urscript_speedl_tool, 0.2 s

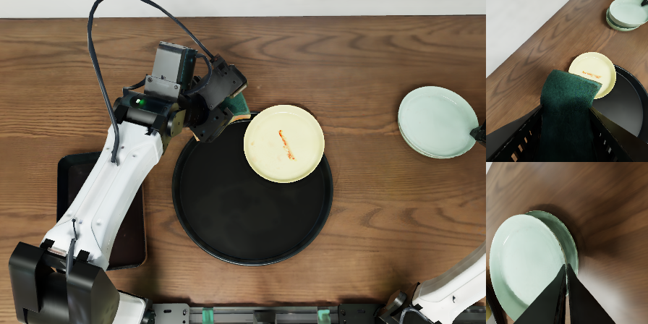R 528 847 374, -17 86 47, 86 37 -36, 4. L -47 688 356, 44 79 43, 64 7 -77, 53. Camera 894, -1 94 34, 100 1 0

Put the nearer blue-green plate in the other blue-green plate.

speedl(in_tool([0.004, 0.001, -0.004, 0.02, 0.00, 0.00]), a=5) # right
rq_move(255) # right
speedl(in_tool([0.000, 0.000, 0.000, 0.00, 0.00, 0.00]), a=5) # left
rq_move(218) # left
